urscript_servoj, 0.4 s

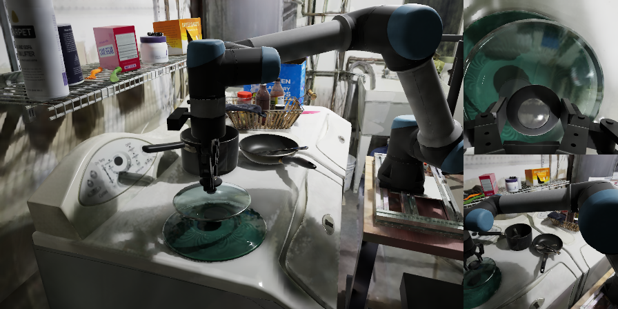R joints -140 -54 63 -99 -90 26, 473 578 110, -1 -1 -100, 25 -97 1, 51. Camera 182 1233 467, 32 -87 -38, -94 -34 0
servoj([-2.4365, -0.9361, 1.1003, -1.7224, -1.5729, 0.4525])
rq_move(103)

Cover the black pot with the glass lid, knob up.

servoj([-2.5030, -1.0370, 0.9640, -1.4997, -1.5873, 0.3950])
rq_move(223)
